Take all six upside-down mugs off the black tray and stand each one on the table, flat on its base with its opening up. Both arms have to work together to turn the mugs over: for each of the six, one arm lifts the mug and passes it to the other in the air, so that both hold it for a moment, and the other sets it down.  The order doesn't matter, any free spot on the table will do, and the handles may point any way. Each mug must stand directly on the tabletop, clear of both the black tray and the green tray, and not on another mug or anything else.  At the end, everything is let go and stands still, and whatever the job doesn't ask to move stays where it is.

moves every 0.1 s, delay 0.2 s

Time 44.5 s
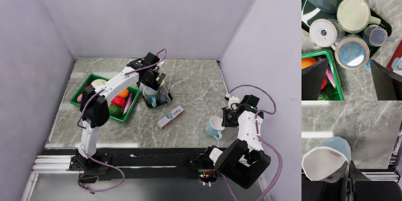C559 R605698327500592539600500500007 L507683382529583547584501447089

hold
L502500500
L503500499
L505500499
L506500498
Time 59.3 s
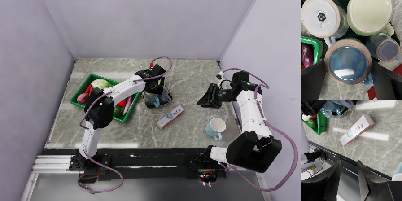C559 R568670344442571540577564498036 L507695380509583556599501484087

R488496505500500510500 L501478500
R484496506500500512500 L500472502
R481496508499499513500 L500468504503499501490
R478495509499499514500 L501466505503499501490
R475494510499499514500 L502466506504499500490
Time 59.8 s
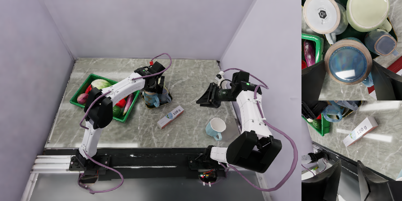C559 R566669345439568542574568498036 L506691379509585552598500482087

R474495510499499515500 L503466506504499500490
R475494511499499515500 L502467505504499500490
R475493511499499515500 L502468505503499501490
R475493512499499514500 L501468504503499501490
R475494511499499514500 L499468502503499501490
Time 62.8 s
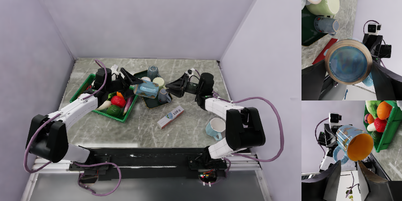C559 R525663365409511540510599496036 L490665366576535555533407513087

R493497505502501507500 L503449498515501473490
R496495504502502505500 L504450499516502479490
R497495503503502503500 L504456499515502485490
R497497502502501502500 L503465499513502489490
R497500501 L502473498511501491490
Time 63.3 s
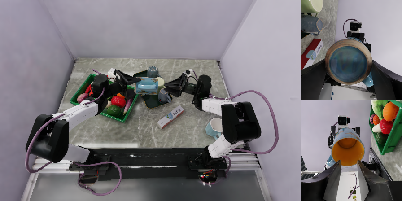C559 R523663366409504540503600496036 L490660366580515558510401512087

R497502501 L502476498510501492490
R499503501 L502478499509501493490
R500502501 L502479500509501495490
L501481501509500496490
L501485501508500498490
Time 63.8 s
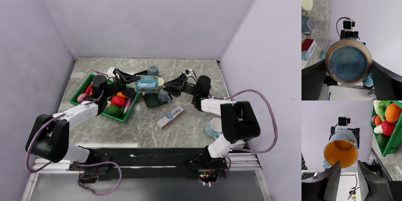C559 R522662366409502541501600498036 L490656365581508558504401509087

L501488501507500498490
L500492501505499499490
L500496501
hold
hold
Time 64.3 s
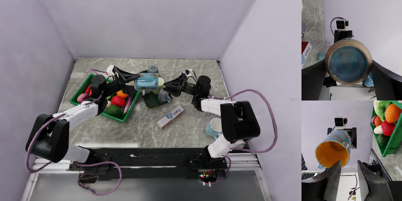C559 R522662366409502541501600498036 L491652365582501558500400502087

L499502502
L499502502
L499502502
L499502501
L500502501
L500502501
L500502501
L499502501
L500502500
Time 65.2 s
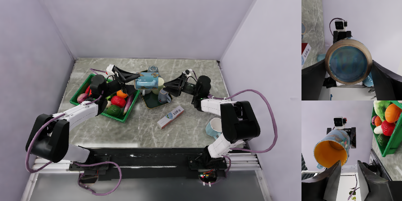C559 R522662366409502541501600498036 L490651366581501558500400501087

hold
L500502500
R500498499500501500500
R500496498
R496493496
R491490493
R480489493
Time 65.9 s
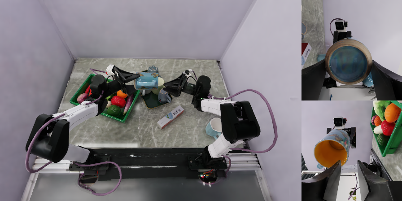C559 R522663366409503541501600496036 L490652366581501558501400502087

R470489493
R464491496502502501500
R463492501502503501500
R471491505503504501500
R479491509503504501500
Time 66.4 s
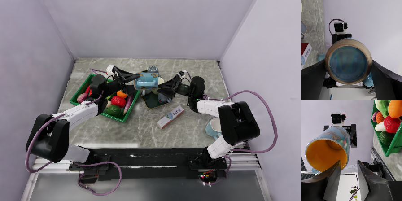C559 R513662363408503539502600496036 L490652366581502558501400502087

R489491511503504501500
R494491510502504501500
R496491508502503501465
R497491506503502501465
R497490505503501501475
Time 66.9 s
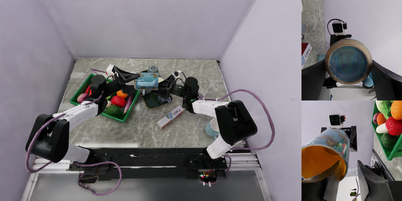C559 R507662363409504542502600495031 L490652366581502558501400502087

R497490503505501501491 L500496499
R497490503506501501491 L500496499498500497490
R497490503506500501491 L500496500498500498490
R498491503506500501491 L500496500498500498490
R498492502506500501491 L500497499497500498490
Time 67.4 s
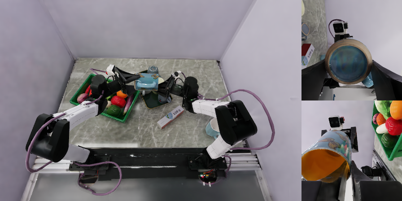C559 R507662364410505542502600493010 L490653366581502558503400499087

R499493501505500501491 L501498499497501498490
R500493500505500501491 L501498498497501498490
R501493500505500501491 L501499498497501498490
R503493500505500501491 L501499498497501498490
R504494500505500501491 L501499498497501498514
R506494500505500501491 L501499498497501498500
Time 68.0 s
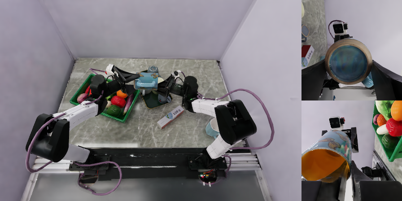C559 R506662364410505542502600493010 L490652367581501559503400499087

R508494500505500501491 L498499498497501498500
R510494500501500502495 L496502498502501503500
R519496500498500502495 L489504498506501506500
R527498500496499502495 L482505498508501507500
R538499503495500501495 L481506499508501508500
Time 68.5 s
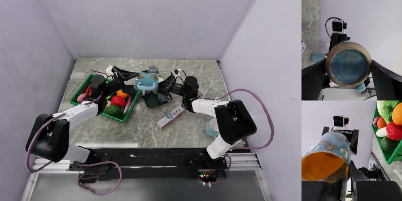C559 R506661364409502542503600502007 L490651366581501559494401509088

R546501505493501501495 L481508502509500508500
R547501503492500500495 L493511503508499510500
R544500499492497498495 L504515504508500513500
R544500497492495492495 L513517507508499519488
R545497498492495486495 L519518511508497525488
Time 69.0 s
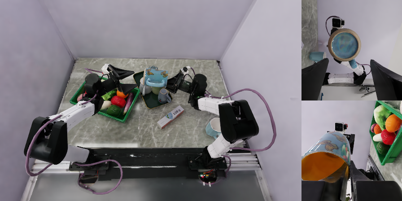C559 R521661371412502547504600504006 L485648366582498558492401508089

R536491496493495488495 L518520511508497525491
R537490495493495485495 L518526513508496529500
R538497491491494483495 L517532515507494532500
R532502488488494486495 L515532515506495531500
R537503488487495485495 L518534515506495533500
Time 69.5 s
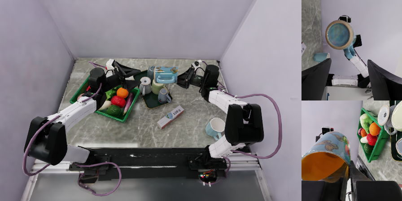C559 R534660377414517549523597506006 L492644367582505558503400504077

R539508487485495484495 L518541518505495536500
R533510486484495487495 L514544517504495534500
R537511488483497486495 L515546516505496536500
R539513485482498486495 L514549515505496537500
R531509482482498490495 L511547514505497535500
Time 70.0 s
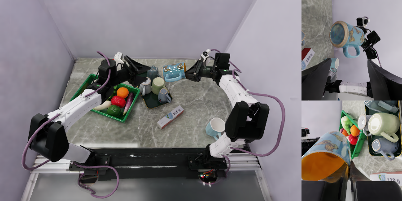C559 R549659383423540549551586510006 L502643371576519562524403501077

R534509484484499490495 L513552514505498536500
R535511482484499489495 L512557514505498538500
R529509482484499492495 L509555513505499536500
R530514485485501492495 L510558512505500536500
R530519483485501492495 L508559511505500537500
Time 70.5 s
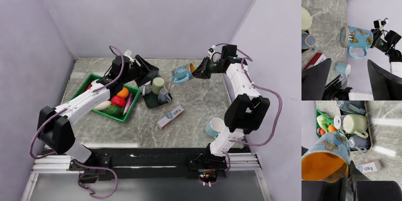C559 R562663386435560547570571507006 L510648375569533565542409501077

R528519484486502493495 L507557512506500536500
R529521487487502492495 L508557511506501537500
R530523488488503492495 L507557509506501537500
R530523488488503492495 L506554510506502537500
R531524489489504491495 L505553510506502538500
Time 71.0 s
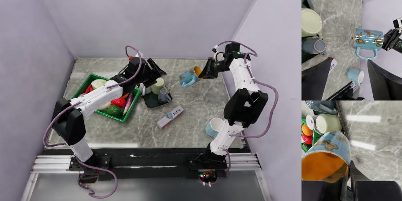C559 R576672389451575545585552506006 L518658378558545568560420502077

R533523491489504490495 L504553509505502539500
R531521490490504491495 L500551508504502539500
R533520493491504490495 L498552506504502540500
R535520492492505489495 L495552504503503542500
R531517493493505490495 L491549503503503540500
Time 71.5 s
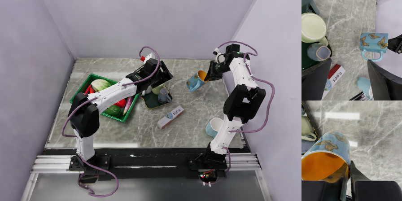C559 R589682392470585542595531505006 L527666381546553571574433502077

R531517494494505488495 L488549502503503542500
R529516494495505488495 L484548500502503542500
R524513494495505489495 L483544500502503541500
R520513493495505492495 L481543498501504542500
R516514490494505495495 L477542497500504542500
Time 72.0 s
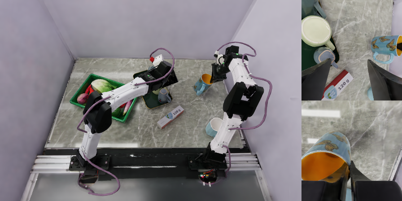C559 R601690395490591541599509505007 L532673384531559574587450503077

R513515488494505498495 L476540496500504541500
R509513486494506500495 L475537495499505538500
R505514485494505503495 L474536495499505537500
R502515483494505505495 L475534495499505537500
R501519482493505507495 L476533495499505538500
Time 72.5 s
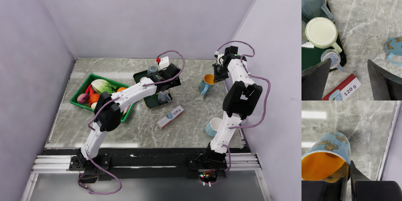C559 R608692398503591542600495505007 L532678384518562576594466506077

R499519480492505507495 L476532494498506535500
R499519480492506508495 L476532493497507533500
R499518479492506508495 L474532493497507531500
R498517479493506508495 L476529495498507529500
R498516479493506508495 L478528496498507527500
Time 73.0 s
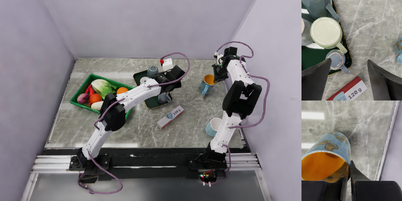C559 R608694399504590543600493505006 L532681384509563577597477507077

R498514479493506508495 L479528495497507527500
R498511479493506508495 L480529494497508526500
R498510479493506508495 L480529494497508526500
R498510479493506508495 L480527494497508526500
R498510478492506508495 L481526494496508524500
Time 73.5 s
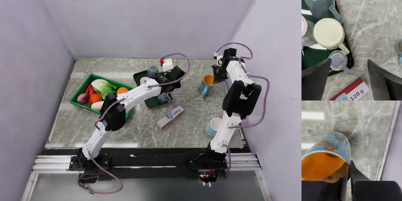C559 R609696399504590543600493505006 L531682385507563578598480508077

R497509480493505507495 L483522494496507521500
R495505484494504506495 L487513495497507516500
R493502489496503505495 L491503498499506511500
R492499494498501504495 L495498499500505507500
R494498496499500503495 L498497500500504504500
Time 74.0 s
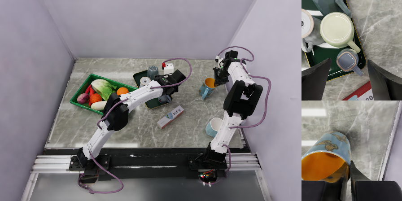C559 R610699395502592538600497501006 L527689383498566575600498505077

R495498497 L499497500500503502500
R496498497 L500497500
R498498498 L501497500
R499498499 L501497500
R500498499 L501497500
